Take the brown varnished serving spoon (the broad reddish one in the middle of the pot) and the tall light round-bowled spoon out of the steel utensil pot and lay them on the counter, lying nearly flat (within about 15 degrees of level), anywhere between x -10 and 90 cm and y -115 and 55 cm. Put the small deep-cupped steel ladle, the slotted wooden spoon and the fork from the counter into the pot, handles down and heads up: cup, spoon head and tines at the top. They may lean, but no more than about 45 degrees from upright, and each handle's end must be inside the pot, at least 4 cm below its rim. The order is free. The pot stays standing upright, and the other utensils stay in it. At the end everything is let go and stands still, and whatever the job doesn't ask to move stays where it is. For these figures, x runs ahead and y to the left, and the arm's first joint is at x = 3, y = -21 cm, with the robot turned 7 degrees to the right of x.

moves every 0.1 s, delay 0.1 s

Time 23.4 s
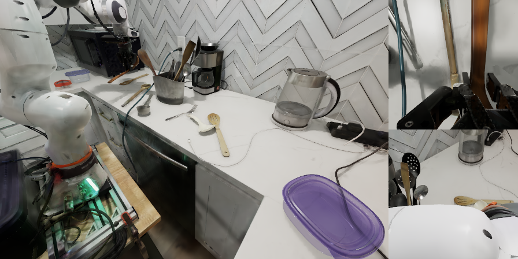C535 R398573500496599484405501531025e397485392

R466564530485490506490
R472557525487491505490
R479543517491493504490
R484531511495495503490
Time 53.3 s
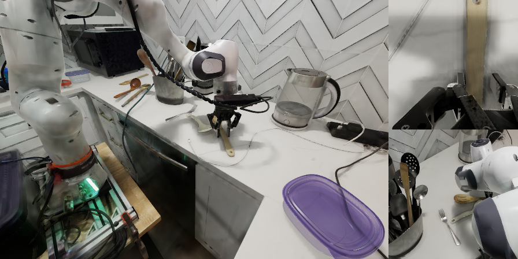C535 R531603380502597476401500489036e424484377

hold
R501501500
R501502500
R502502500
R503503501
R503504501
R503504500
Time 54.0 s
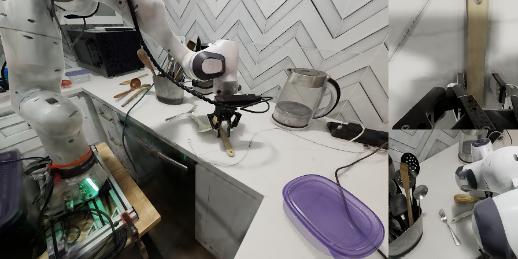C535 R532603380502597477401500489036e425484377

R503505500
R500500500
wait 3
R500500500500500500495
R500500500500500500495
R501500500500500500492
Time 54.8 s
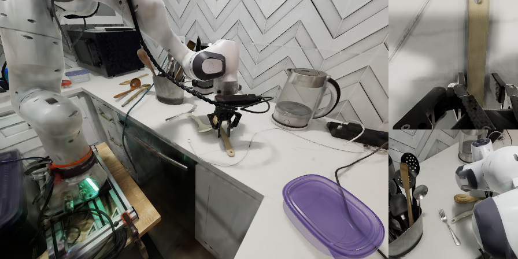C535 R532603380503597477401500489031e425484377

hold
R501501500500500500492
R501502500500500500495
R501502500500500500475
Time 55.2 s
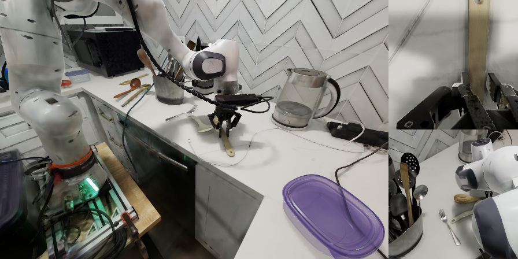C535 R532603380503597477401500489023e425484377

R500502500500500500478
R500502500500500500479
R500502500500500500479
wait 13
R500492500
R500482500
R498460504503502500490
R496438508505503500490
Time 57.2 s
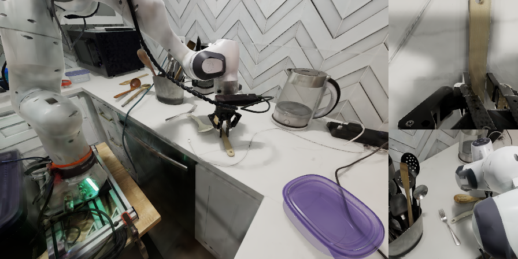C535 R533602381503597477401501489022e424483375

R487420518513507500490
R477409527521511500490
R468407535527514500490
R461410542532516501490
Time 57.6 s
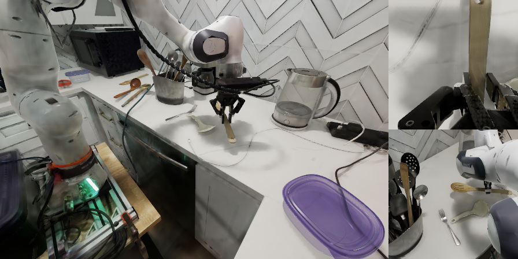C535 R533582387505599491400505497022e418479366

R456415548533516501490
R452421551533516501490
R446428554532515500490
R441433556531514499490
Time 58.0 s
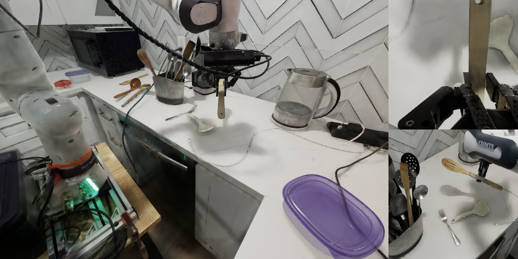C535 R525559401508597521401505515022e406475350

R439439558530513497490
R438443559529512495490
R436448560527512495490
R435452559526512494490
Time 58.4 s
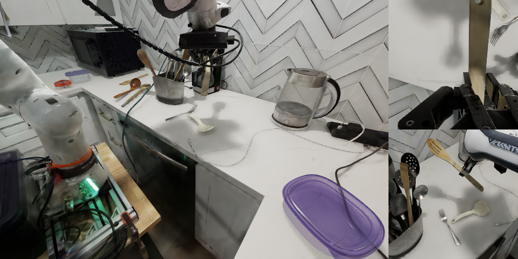C535 R512541420518588545404505529022e394475335

R435457560525512494490
R436462559523512495490
R437472560521512495490
R439479561519512496490
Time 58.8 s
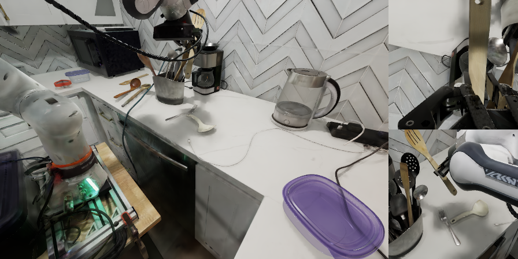C535 R495528441531573561409504541022e384477328

R442491563515512497490
R446499565512512498490
R452507563509511498490
R459514562506511499490
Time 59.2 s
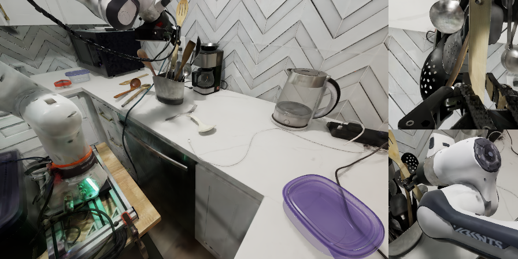C535 R477526463541562567414502551022e378477332

R469517554504510500490
R477516547502509500490
R486510535501507500490
R492502526501505499490
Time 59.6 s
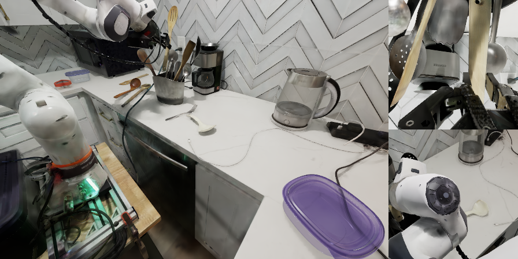C535 R466533478546561565418500558022e373476344

R498495516501503499490
R501492508
R502491504
R501490503
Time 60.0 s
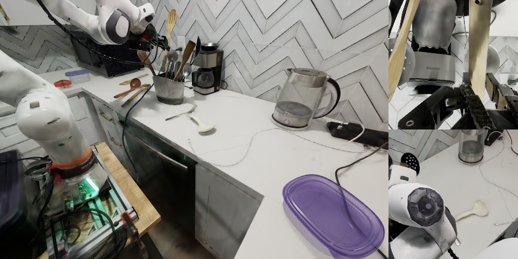C535 R465535481547560564420500560022e372476349

R501491503
R500491503
R500493502
R500496501
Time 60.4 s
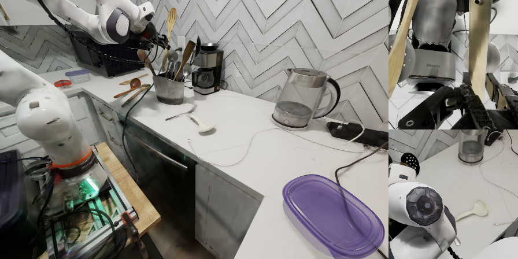C535 R465533482548559564420500560022e372476349

hold
hold
hold
hold
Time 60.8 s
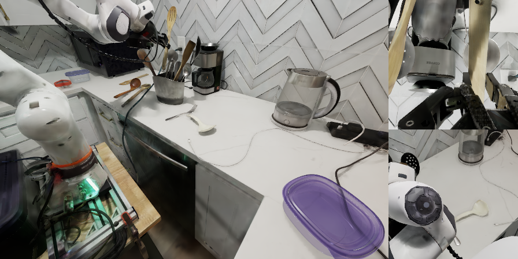C535 R465532482548559565420500560022e372476349

R499511497
R498520496
R496537493501500499490
R495549491
R494555489503500497490
R493556488503500497490
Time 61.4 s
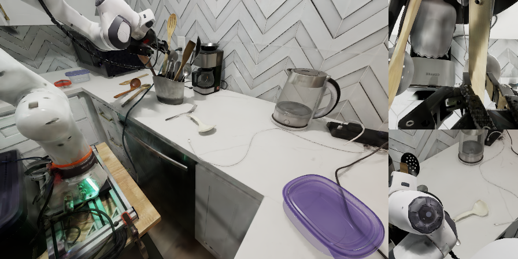C535 R464544481548559564420500560022e374476352

R493550488503500497490
R492544487503500498490
R493536487
R493530488
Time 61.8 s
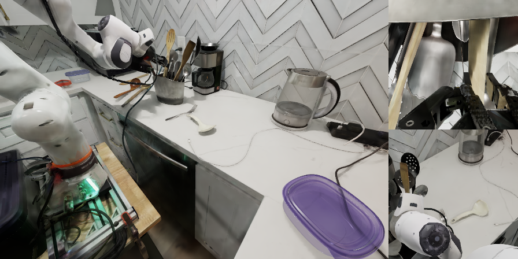C535 R462558478549558565420500560022e376475358

R495524489
R495520490
R498513491
R499506492
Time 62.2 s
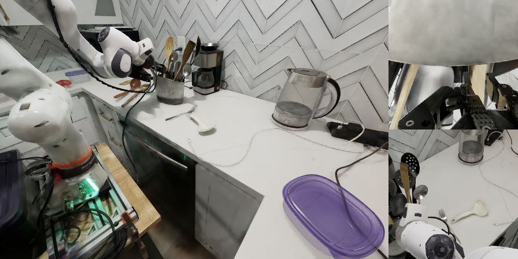C535 R460565476548558565419500559022e378475361

R501501494
R501499494502502498490
R501499495502502498516
R501498495502501498516
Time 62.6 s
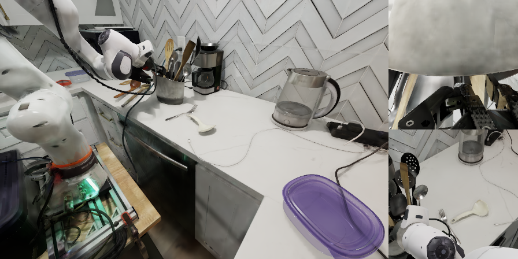C535 R460566476549558565420500560022e378475362

R501498495501501498516
R501499495500500499508
R500500496
R499500498
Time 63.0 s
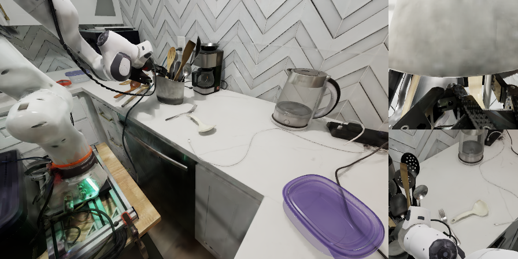C535 R461566475550557566420500561038e378475362

R499499499
R498499500
R498499500
hold
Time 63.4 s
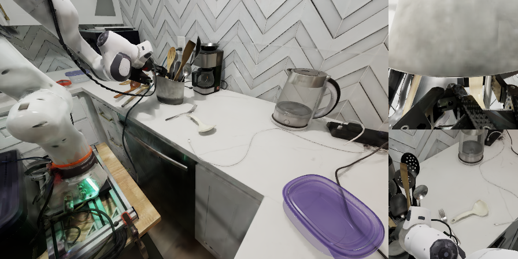C535 R461566475550557566420500560038e378475362

hold
hold
hold
hold
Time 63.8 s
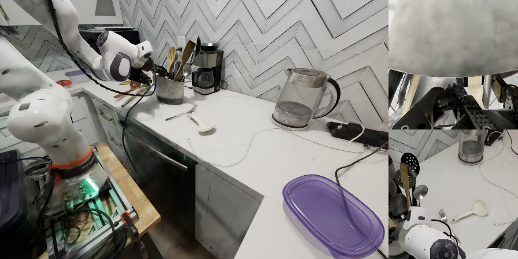C535 R460566475549557566420500560038e377475360

hold
R495493493
R490486487
R484474474
R480465464497501501500
R494460454493502506500
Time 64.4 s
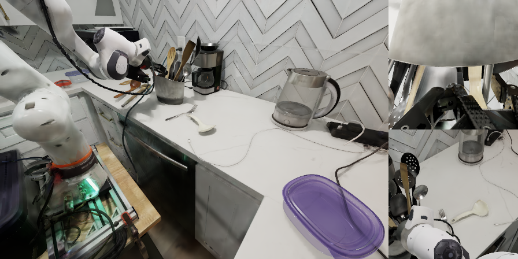C535 R458561471549557566420500560038e374476351

R509459447490504510500
R531471440486505516504
R547484438482505520500
R553509440479505523500
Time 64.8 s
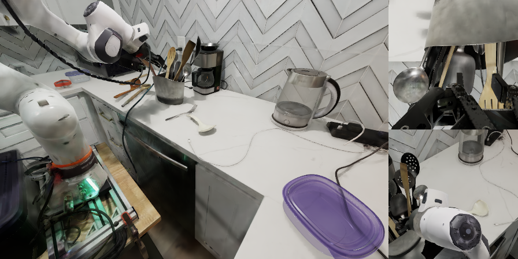C535 R464551453543570556424495564042e370479332

R555529443477504525500
R555547446477504526500
R557556447476505527500
R559559448476505526500
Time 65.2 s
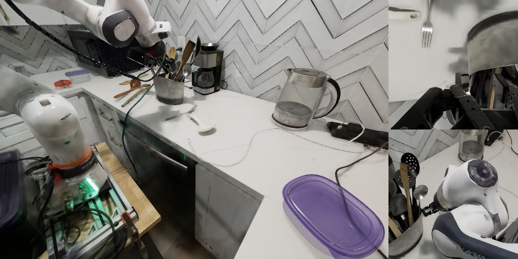C535 R476560435523589540428488569042e377478331

R561559448475506526500
R558553458477506524500
R553547467478506523500
R545539493479506524500
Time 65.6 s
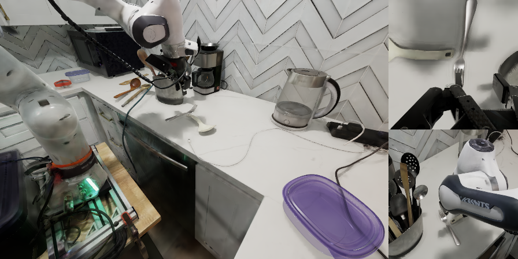C535 R488575421501598521436484575042e392474345

R538534515480507526500
R533535532484507521500
R530540539487507516500
R524540533490505510500
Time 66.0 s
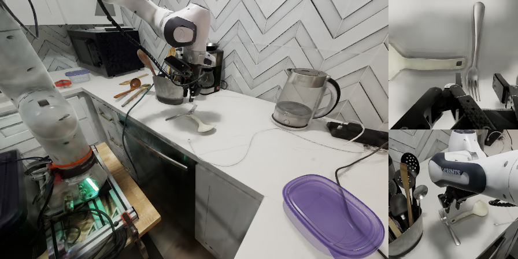C535 R494583427481598508442482580042e408476362

R518535525492504506500
R514523513494504504500
R511512505496504502500
R509505500497504502500
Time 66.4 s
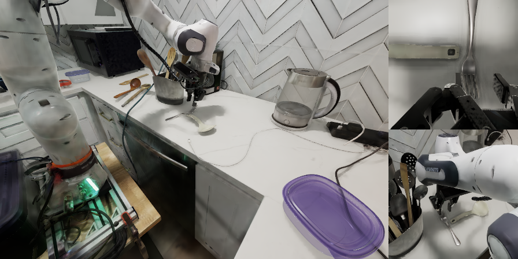C535 R497591433477597504443483581042e417480372

R508502498497503501500
R507503497497503502500
R507504496496503502500
R507505496497503501500
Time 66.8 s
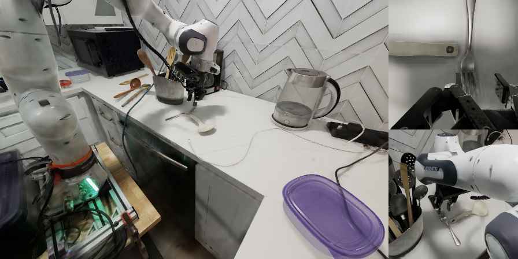C535 R497590434476597504444483581042e418480373

R507505496497502500500
R505504497
R502502498
hold
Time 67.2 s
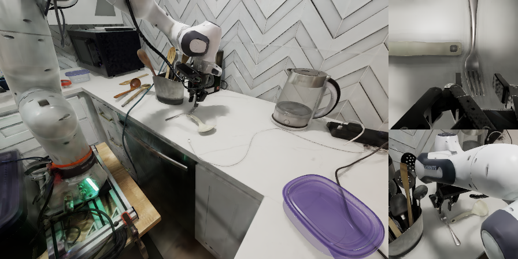C535 R499592433475597503446484583042e419481374

R500498499
R500498498
R499498498
R499499498
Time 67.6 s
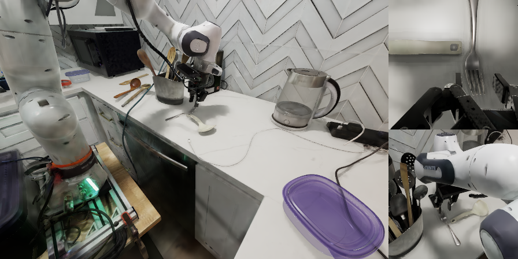C535 R499592433476597502446485583042e419481374

R499499498
R498499498
R498499499
R498499499
R498499499
R498499499
R498499499
R498499499
R498500499
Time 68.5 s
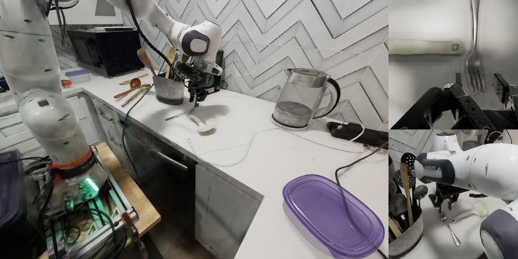C535 R499592433476597502446485583042e419481374

R498500499
hold
hold
hold
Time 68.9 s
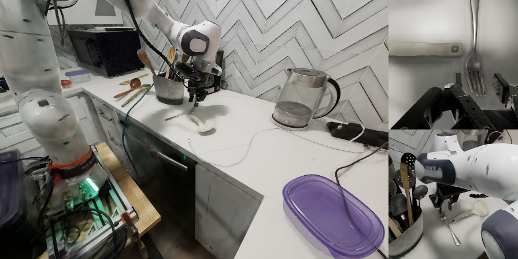C535 R499592433476597502446485583042e419481374

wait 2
R501509505502499498500
R501517508504499495500
R501525510504499495500
R500530509503499496500
R500528508503499498500
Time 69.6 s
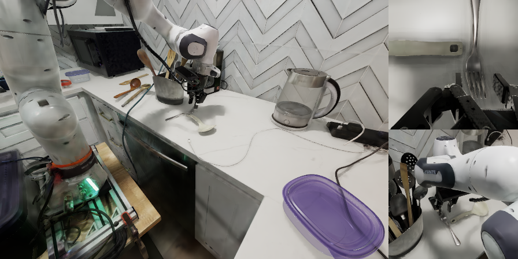C535 R498596434479598503445486582042e419481374

R502527508503499499500
R505521508503500499500
R506515509503500499500
R507510509503500499500
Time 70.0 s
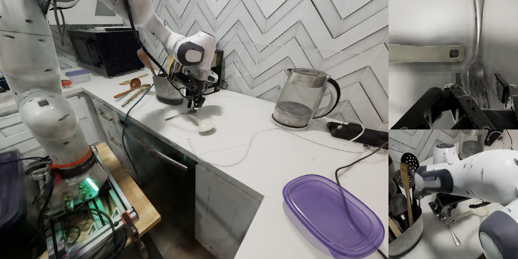C535 R497601433479598502445486582042e419481375

R507507509503500499500
R506506509504500499494
R506506509503500499494
R505506508503500500490
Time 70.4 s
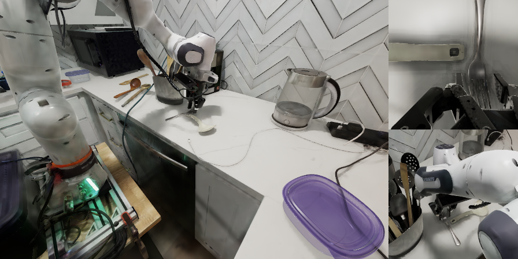C535 R497602434480598504445486582036e420482375

R504506505502500500495
R503504504501500500490
R502503502500499500494
R502503501500499500470
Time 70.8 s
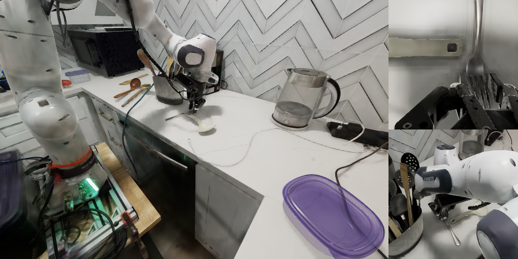C535 R498602435480598505445484582027e420482376

R501503501500500500474
R501503501500500500474
R501503501499500500474
R501503500
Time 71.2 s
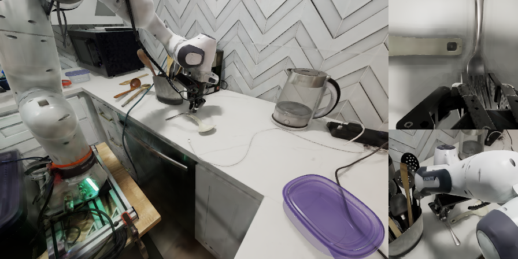C535 R498602436480598506444484581027e420482376

R501503500
R500503499
R500503499
R500503498
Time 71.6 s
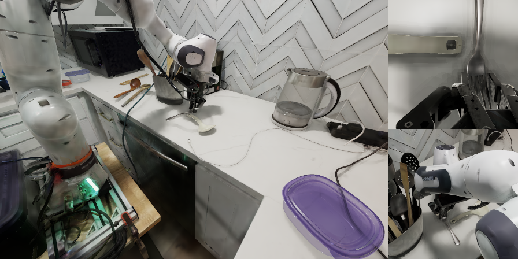C535 R498602436480598506444484581027e419481375

R500503499
R500503499
R500503499
R500503499
R500503499
R500503499
R500503499
R500503499
R496494493
R492485488
R483466477500500499490
R473446467501499498490
R459425464504496491490
R446411464508493484490
R440404479512492478490
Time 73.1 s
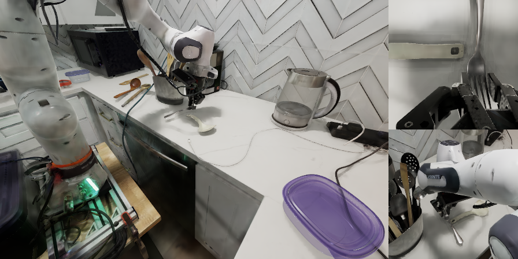C535 R495590431486599509441484579027e410478365

R438404494516492473490
R445410516517493473490
R454417531517495474490
R464423541516496475490
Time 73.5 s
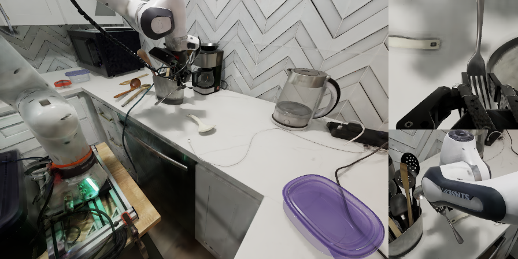C535 R482562437507596527431485571026e390474345

R473426546515497476490
R478427549515497476490
R480426550515498477490
R481426549515498477490
